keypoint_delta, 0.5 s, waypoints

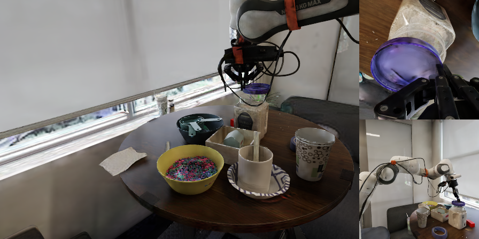R 207 217 788, 9 95 31, -98 3 21, 4. Camera 401, -3 38 92, 100 7 0

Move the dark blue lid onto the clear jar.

R501512499516499500477498510
